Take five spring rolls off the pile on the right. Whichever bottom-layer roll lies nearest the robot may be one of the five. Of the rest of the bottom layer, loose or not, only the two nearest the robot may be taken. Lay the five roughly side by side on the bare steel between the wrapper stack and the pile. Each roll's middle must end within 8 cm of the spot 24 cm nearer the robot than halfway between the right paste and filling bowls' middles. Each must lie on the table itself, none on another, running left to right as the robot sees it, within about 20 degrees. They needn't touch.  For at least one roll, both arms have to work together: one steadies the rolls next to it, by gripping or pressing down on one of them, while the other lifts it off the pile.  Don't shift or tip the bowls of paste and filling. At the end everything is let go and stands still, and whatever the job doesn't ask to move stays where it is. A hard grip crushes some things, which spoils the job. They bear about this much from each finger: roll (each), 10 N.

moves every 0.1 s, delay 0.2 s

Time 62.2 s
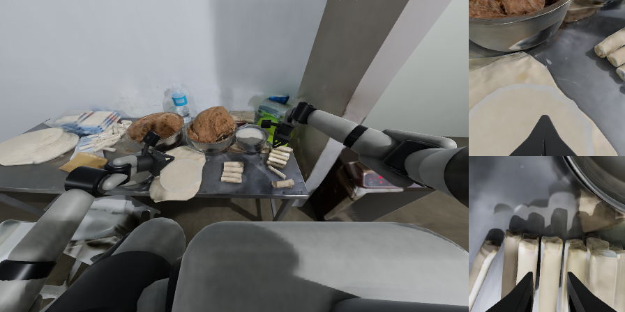C546 R549618378475596509531499595023e592554293 L436603343550553568581499441000e416578222

R522499513
R512500508
R509500506
R504499503
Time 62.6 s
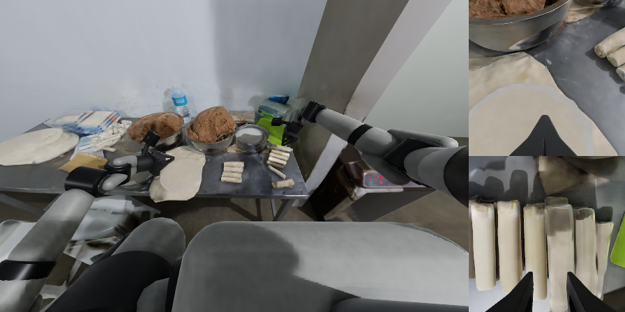C546 R561620384477597510536499593023e592554294 L436603343550553568581499441000e416578222

R501497502
R499496500
R498496500
R499496500
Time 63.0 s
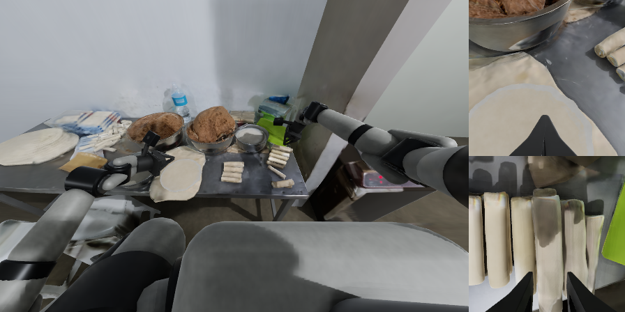C546 R563620385477597511536498593023e591554294 L436603343550553568581499441000e416578222

R500496500
R499497500
R499498500
hold
R500498500
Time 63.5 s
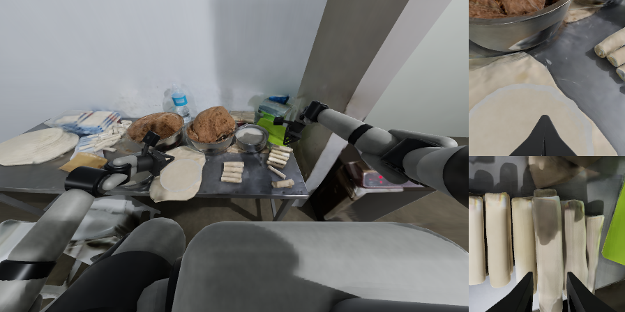C546 R563620385476597510536499593023e591554294 L436603343550553568581499441000e416578222

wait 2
R499507500500502501500
R498517499500503501500
R498523498
R499524498
R501517501
R501512502
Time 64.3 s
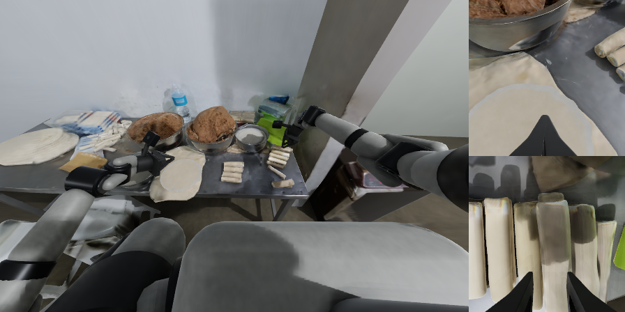C546 R562626384474596509538501593023e590557294 L436603343550553568581499441000e416578222

R501509502
R501508501
R502505501
R501502502
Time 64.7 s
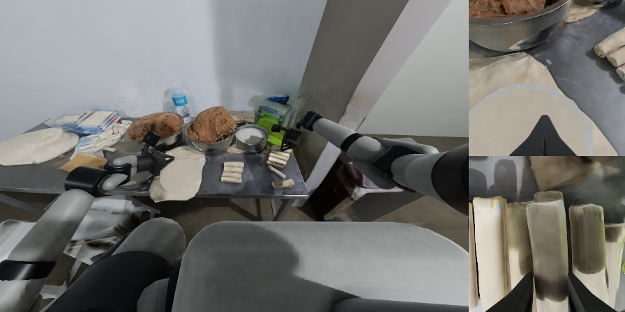C546 R562630384474596509538501593023e589559294 L436603343550553568581499441000e416578222

R502501502
R502500502
R502500502
R502500502
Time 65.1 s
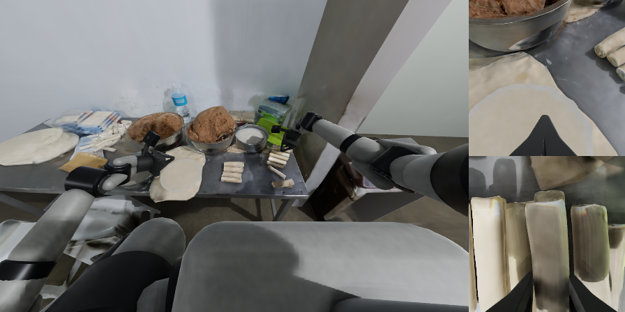C546 R562631384474596509538501592023e589559294 L436603343550553568581499441000e416578222

hold
hold
hold
hold
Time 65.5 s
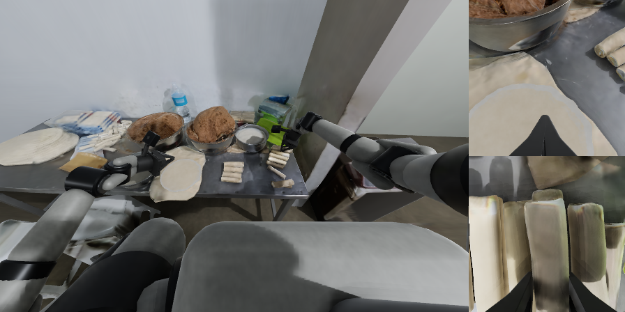C546 R562631384475596510538500592023e589559294 L436603343550553568581499441000e416578222

R500500500500500499493
R500501500500500499493
R500495500500500499495
R500490500
R500482499
